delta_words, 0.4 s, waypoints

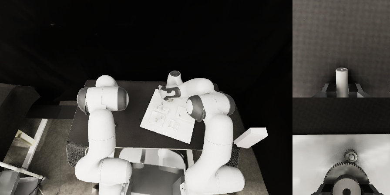R 200 1103 769, 0 100 0, 94 0 -35, 33. L -249 1136 713, 0 100 0, 65 0 76, 14. Camera 1152, 1 82 57, 100 -1 0

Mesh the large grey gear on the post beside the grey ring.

R left 1 down 2 near 1 tipaway 0 close 33 L right 0 tipaway 0 close 14
